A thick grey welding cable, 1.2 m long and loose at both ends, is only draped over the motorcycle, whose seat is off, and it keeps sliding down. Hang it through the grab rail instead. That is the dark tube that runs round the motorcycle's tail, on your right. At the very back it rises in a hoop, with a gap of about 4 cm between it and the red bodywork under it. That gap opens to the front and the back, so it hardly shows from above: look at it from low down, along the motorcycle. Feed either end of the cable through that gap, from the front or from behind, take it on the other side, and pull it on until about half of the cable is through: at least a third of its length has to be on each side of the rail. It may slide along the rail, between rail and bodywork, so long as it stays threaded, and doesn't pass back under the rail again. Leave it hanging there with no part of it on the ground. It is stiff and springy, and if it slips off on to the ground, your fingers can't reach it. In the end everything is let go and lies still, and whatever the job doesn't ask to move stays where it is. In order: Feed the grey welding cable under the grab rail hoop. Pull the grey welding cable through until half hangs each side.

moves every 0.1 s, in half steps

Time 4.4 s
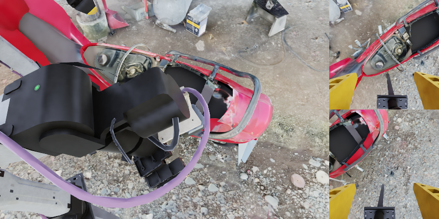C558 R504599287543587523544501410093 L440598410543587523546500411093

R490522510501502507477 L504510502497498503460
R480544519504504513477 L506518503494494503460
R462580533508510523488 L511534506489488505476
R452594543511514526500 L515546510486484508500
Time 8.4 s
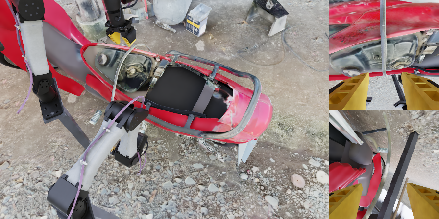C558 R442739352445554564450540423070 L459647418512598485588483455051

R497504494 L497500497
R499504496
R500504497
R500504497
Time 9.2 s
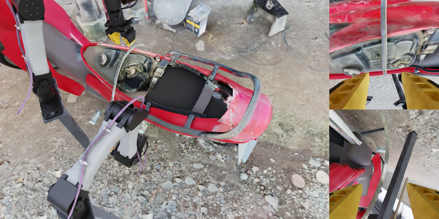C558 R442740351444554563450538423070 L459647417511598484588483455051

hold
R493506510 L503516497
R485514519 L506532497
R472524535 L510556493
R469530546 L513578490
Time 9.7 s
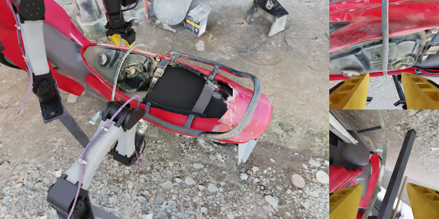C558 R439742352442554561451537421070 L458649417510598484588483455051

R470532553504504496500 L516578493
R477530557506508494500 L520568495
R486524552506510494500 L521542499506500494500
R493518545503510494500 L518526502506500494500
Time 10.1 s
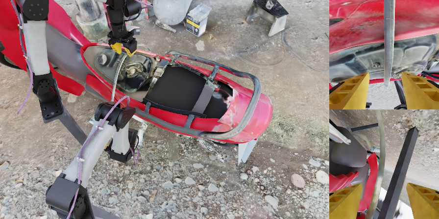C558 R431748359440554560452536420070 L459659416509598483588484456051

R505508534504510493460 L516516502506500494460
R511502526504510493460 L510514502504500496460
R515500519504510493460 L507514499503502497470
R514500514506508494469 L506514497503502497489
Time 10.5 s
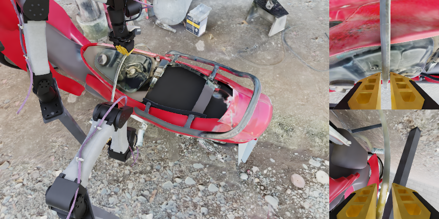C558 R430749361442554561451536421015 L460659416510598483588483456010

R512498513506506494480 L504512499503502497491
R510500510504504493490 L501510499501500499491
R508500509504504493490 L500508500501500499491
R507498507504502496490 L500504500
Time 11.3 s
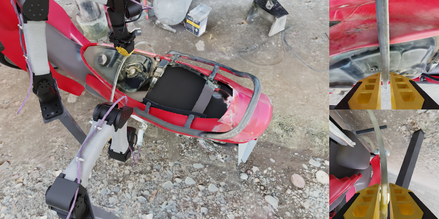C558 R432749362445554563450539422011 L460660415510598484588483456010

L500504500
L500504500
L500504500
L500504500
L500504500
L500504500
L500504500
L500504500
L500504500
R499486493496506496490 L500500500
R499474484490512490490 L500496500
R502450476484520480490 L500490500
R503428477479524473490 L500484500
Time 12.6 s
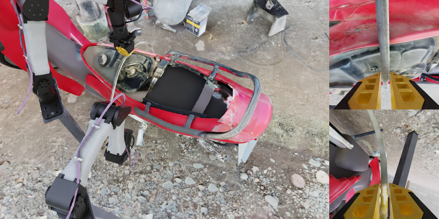C558 R430747356449562560448534422011 L460660415510598484588483456010

R510414488480524464490 L500478500
R518406496484522460490 L503470503
R528404498485520459490 L503464503
R531406489483518459490 L501460504
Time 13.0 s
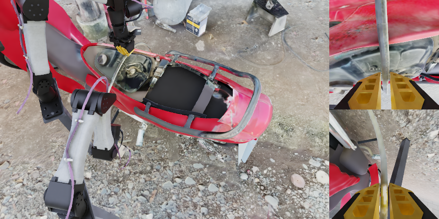C558 R429733351464575555449534421011 L460659416511598484588483456010

R543404478480520461490 L498458504500496497491
R552400470478522463490 L494456506500494497491
R565394463478526463490 L493454507499492496491
R573390458478528463490 L493450507497490494491
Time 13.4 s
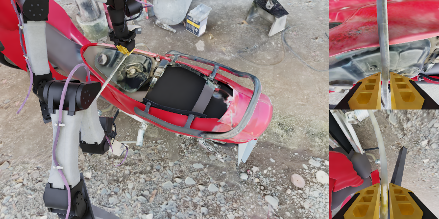C558 R434717345481585549449534421011 L461658416511598484589483457010

R576390449477528464490 L490446510496488493491
R576390447474528464490 L488444511495486491491
R579392438473530465490 L488442508496488490491
R582394430470530465490 L491440505495488489491
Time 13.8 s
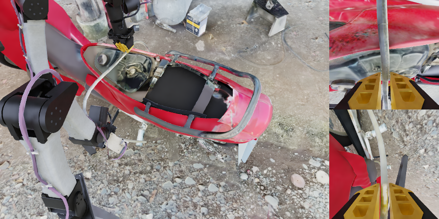C558 R442698341498590544447537424011 L460657419514598483591481463010

R581398420467530465490 L491436503495488489491
R578398414467530465490 L491432503496488487491
R578392423468528464490 L487430507496486487491
R579378438471528461490 L484426510498486486491
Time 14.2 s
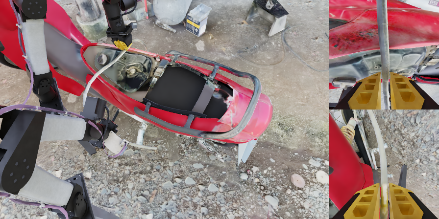C558 R452682332515593533444536426011 L458656421518597482592477469010

R582366452476526457490 L478424512496484484491
R582358458478524454490 L474424514496484484491
R582352458481524451490 L471424511496484484491
R583348457483524450490 L469424508493484484491
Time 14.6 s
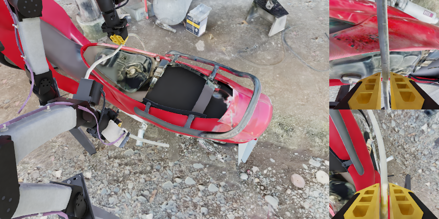C558 R461663330534591524445540427011 L455652425524596482594473478010

R583350462483524450490 L469426508493484484491
R584352469484526449490 L469428508493486484491
R586374498486524453490 L470434512493486484491
R587398525488524456490 L473436515495486483491
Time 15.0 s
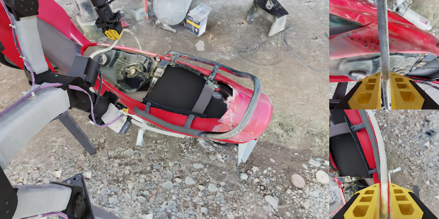C558 R471644332552584516447547429011 L449649430529594482594469488010

R591432560488524462490 L475440521493484481491
R590450583491522464490 L477440525495484480491
R591452601495520469490 L481442526495486480491
R591450607501520472490 L484446526495486480491
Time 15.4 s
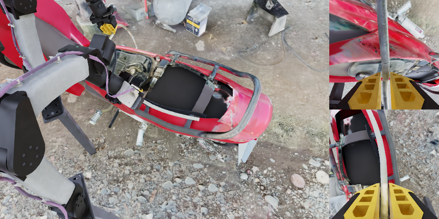C558 R481641345561579507447547429011 L445647436535592484594465498010

R588446607502518473490 L485452525492488480491
R585448604501516475490 L487458524491488481491
R572454584499514479490 L492464518489492483491
R558460564496512482490 L496470510488494484491
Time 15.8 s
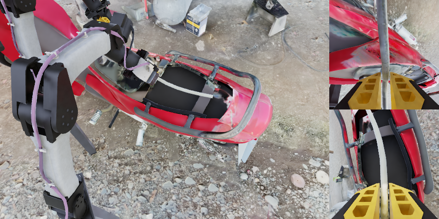C558 R494638366567574504446552433011 L440645444541590488591460508010

R535466525495510486490 L504472496489498486491
R520468500495508489490 L510470485490502487491
R507472485493506490490 L513468482492504488491
R506472486496504490490 L512468480492504488491
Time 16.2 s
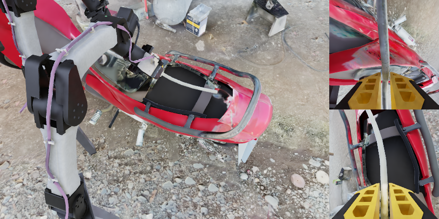C558 R498637370568573501446552434011 L439645445543589488590458511010

R507474490499504490490 L512468480493504490491
R506476492499504490490 L512468480493504490491
R506478494500504492490 L509472483493504493491
R503480497502504493490 L506478483494504494491
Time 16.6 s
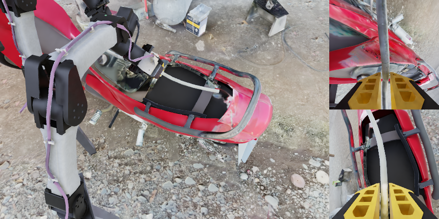C558 R499635369570571499447552433011 L440643445546588486589455511010

R501486499 L502486484494504497491
R499492499 L500494489
R496496501 L500496494
R497498503
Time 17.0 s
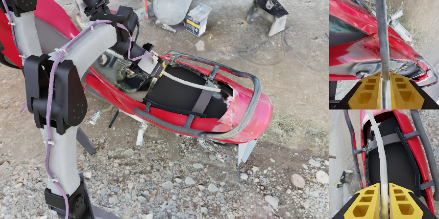C558 R499634368572570498447553434011 L441641443547587483588455511010

R497498503
R497498503
R497498503
R497498503
R497498503
R497498503
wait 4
R513502496 L507500496501496501491
R526508489501500501490 L513500490501494501491
R550516480501502504490 L524500482503488503491
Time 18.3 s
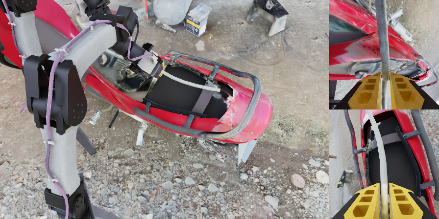C558 R499634369572570498447553434011 L441641443547587483588455511010

R569524471503502506490 L530500477503482503491
R583522465505502509490 L533498471504478504491
R584516467505500509490 L535494475507474504491
R581504472508498509490 L534492481508472506491
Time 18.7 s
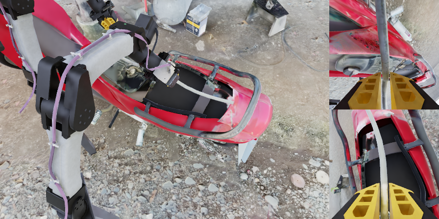C558 R513639362569572494442551437011 L448641435545588484589457517010

R580498474508496509490 L536494485510470504491
R576498472507496510490 L536498485510468504491
R579496469507496510490 L539500485510468504491
R581496464507496510490 L541498485510466504491
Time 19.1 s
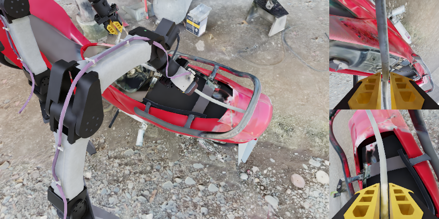C558 R526639355566575493438550440011 L454641429543589487588461526010

R587498464510496510490 L546496487513464505491
R586504462508494512490 L547496486513462505491
R587510461508494512490 L548494487514462503491
R587516464505494511490 L548494490514460503491
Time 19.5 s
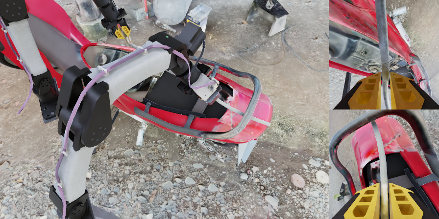C558 R540636346564576494434551444011 L462641422539592492587465535010

R587528464504494513490 L550494491513460502491
R584538464502492517490 L548492493514460500491
R583542460501492518490 L550490494516460499491
R567538466500492517490 L547488503517464498491
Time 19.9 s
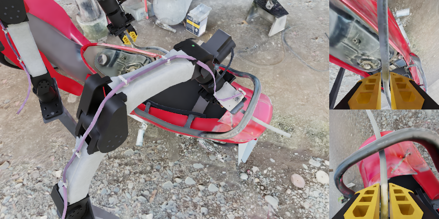C558 R555636339563578496432552448011 L469642415535594498584470546010

R550538469498492518490 L545486510516468496491
R523536481495490515490 L533484523516474493491
R506534489497490514490 L528484532517480492491
R496532493495490513490 L522490534516486493491
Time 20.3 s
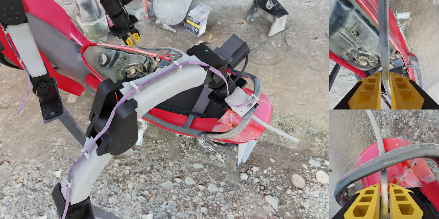C558 R560637336561579496431551448011 L471641413533594502580471553010

R496532496495492513490 L520492533514490492491
R496532496495492513490 L522492532514492492491
R496532496495492513490 L520492530514492492491
R497530494497494511490 L521492527514494492491
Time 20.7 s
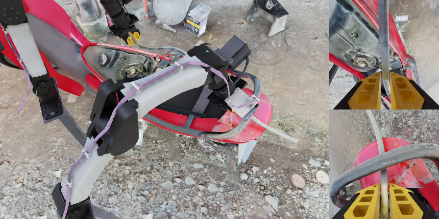C558 R560639336559581497431548446011 L471641414534594505578469554010

R497524497497496508490 L518494522512496492491
R499514499 L515494516507498493491
R499504501 L510498507
L506500503
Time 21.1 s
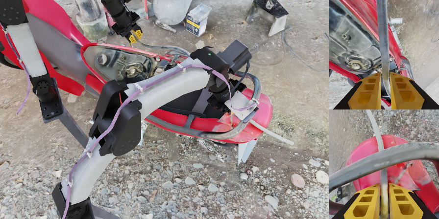C558 R559641335556583497430545445011 L474640417537593509576465554010

R501496501
hold
hold
L497504497
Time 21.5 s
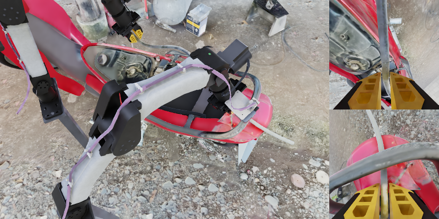C558 R559641335556583497430546445011 L474640417537592510576464554010

L497504497
L497504500
L497502500
L497502500
L497502500
R500500500501500499518 L497502500
R500500500501500499518 L497504500
R500500500501500499514 L499502499
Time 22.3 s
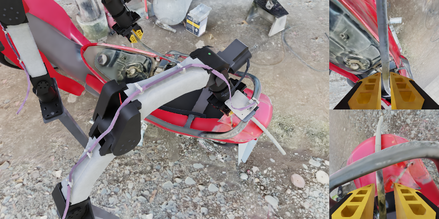C558 R559641336556583498430546445027 L474640416537592509576464554010

L496502501
R502500496 L494502503
R500500494 L494502503
R487480495 L494502503
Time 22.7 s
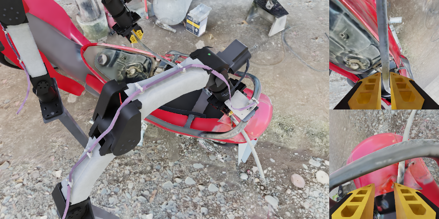C558 R559642336556583498430546445027 L474640416537592509576464554010

R476454498504500499500 L496502501
R460420502510496496500 L497502500
R445388503514494495500 L497502500
R459380486524492494528 L497502500
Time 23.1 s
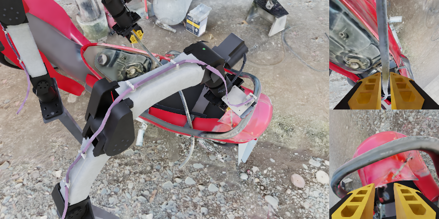C558 R556637337557582501432548445027 L474640416538592508576464553010

R479392473531490492528 L496502501
R517432451536486494514 L496502501
R557460438541484491500 L496502501
R582470435546480487500 L496502501
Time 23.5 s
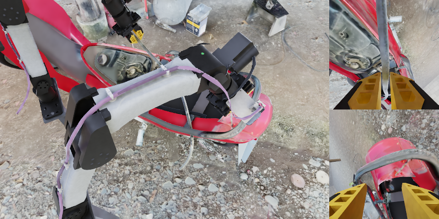C558 R557626329558579518435559452055 L474640416538592508577464553010

R588466444550476483500 L496502501
R584464461553470477500 L496502501
R583468471554468473500 L496502501
R581500478554468473500 L496502501
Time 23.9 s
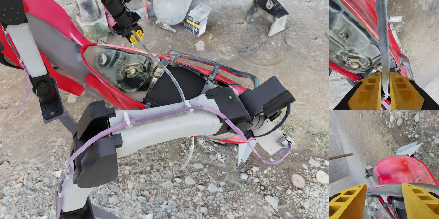C558 R569628318560572537439570463055 L474640416538592508577464553010

R584530484553468474500
R588564488550468477500
R588588488549470479500 L497502500
R571574490543472481500
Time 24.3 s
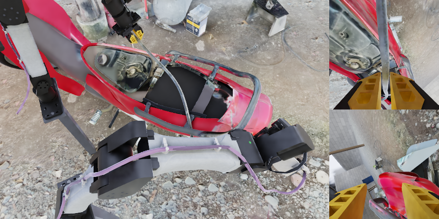C558 R583641312559554559448582477055 L474640416538592508577464553010

R560546493539476480500
R538504502529482481500
R524476508520486481500
R517458509513490482500
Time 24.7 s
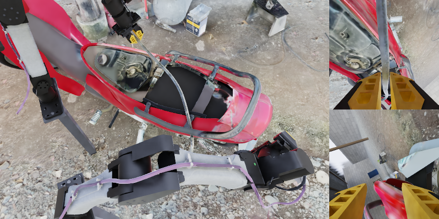C558 R588648311557545569452586484055 L474640416537592508577464553010

R514462506509494486500
R513470502506496489500
R511474500506496492500
R511478500506496492500
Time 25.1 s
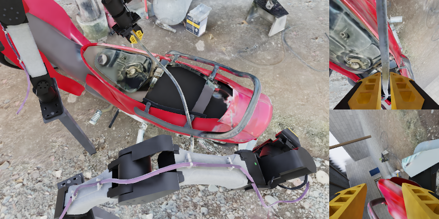C558 R589645312557541571456588485055 L474640416537592508577464553010

R509488497503498494500
R506502494
R502512496
R500512497
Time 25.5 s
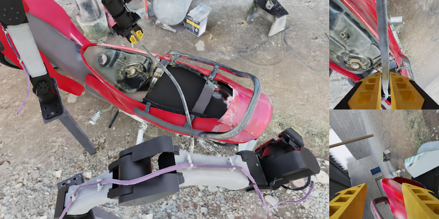C558 R589643312558539572458590486055 L474640416537592508577464553010

R500508500
R500504500
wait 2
R486512486501502510510
R471522472504502518510
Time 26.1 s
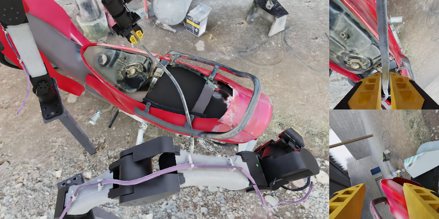C558 R589644311557539572457589486062 L474640416537593508577464553010

R445540448506504533505
R421554432509504547500
R404546426510504554500
R401522431513502551500
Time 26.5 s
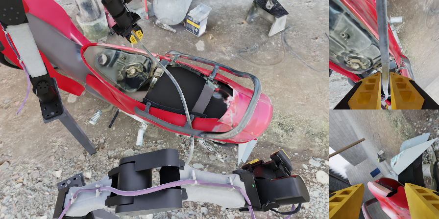C558 R581658299550549571437577491064 L474640416537593508577464553010

R398514454514500550500
R393524472514498553500
R390542495514498556500
R387554506514498558500
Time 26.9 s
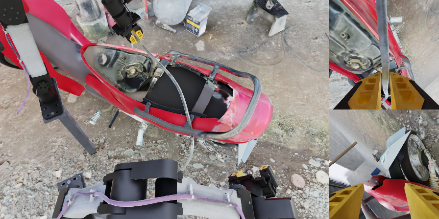C558 R569666293540556573421561496064 L474640416537593508577465553010

R387558511516500560500
R389558512516502560500
R389564509515504563500
R388572507515504565500
